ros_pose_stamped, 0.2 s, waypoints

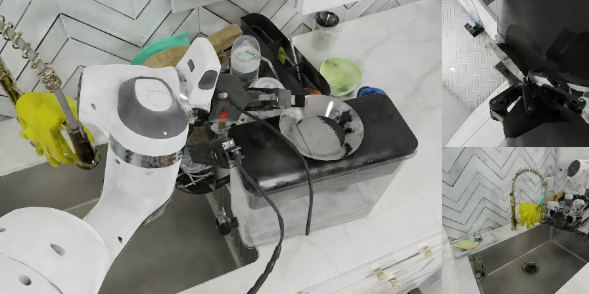R 739 118 283, 64 -69 -33, 30 62 -72, 5. Camera 259 7 832, 51 27 -82, 46 -89 -1
pose: {position: {x: 0.7387, y: 0.1183, z: 0.2831}, orientation: {x: -0.020, y: 0.815, z: -0.435, w: 0.383}}
gripper: {position: 0.0046}

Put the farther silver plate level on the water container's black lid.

pose: {position: {x: 0.7357, y: 0.1176, z: 0.2813}, orientation: {x: -0.021, y: 0.819, z: -0.429, w: 0.381}}
gripper: {position: 0.0000}
